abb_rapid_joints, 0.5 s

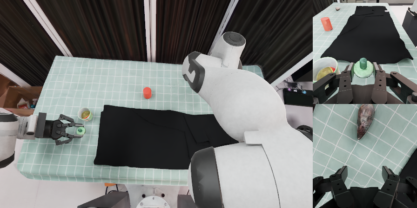R joints 35 32 -34 -113 26 137 -1, 610 -217 90, 0 1 -100, -85 -52 0, 66. L joints 44 25 -5 -134 -47 108 116, 371 348 69, 9 -86 -49, -99 -10 -1, 35. Camera 210 3 864, 36 1 -93, 5 -100 1
T_ROB_R: MoveAbsJ [35.1,32.2,-33.6,-112.9,26.4,137.3,-0.6], vmax, fine, tool0;
T_ROB_R: g_MoveTo 65.8;
T_ROB_L: MoveAbsJ [44.5,25.4,-4.7,-133.8,-47.3,107.9,116.3], vmax, fine, tool0;
T_ROB_L: g_MoveTo 35.4;

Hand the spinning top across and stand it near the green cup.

T_ROB_R: MoveAbsJ [22.3,45.6,-32.9,-96.2,31.4,132.2,7.5], vmax, fine, tool0;
T_ROB_R: g_MoveTo 65.7;
T_ROB_L: MoveAbsJ [44.2,26.9,-4.0,-132.8,-44.9,108.0,116.8], vmax, fine, tool0;
T_ROB_L: g_MoveTo 0.2;
